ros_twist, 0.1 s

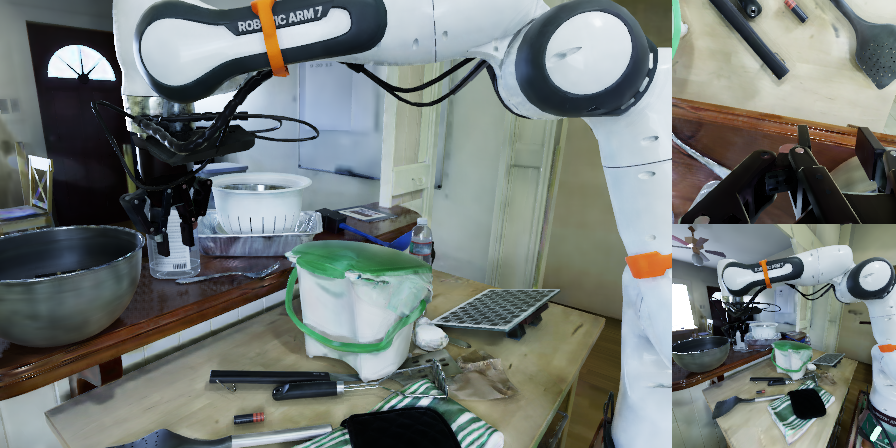R 597 316 308, 7 -7 -99, -13 99 -8, 40. Camera 7 617 518, 64 -72 -27, -74 -67 2

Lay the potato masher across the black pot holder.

twist: {linear: {x: -0.067, y: -0.056, z: -0.079}, angular: {x: -0.21, y: 0.16, z: 0.34}}
gripper: {position: 0.040}
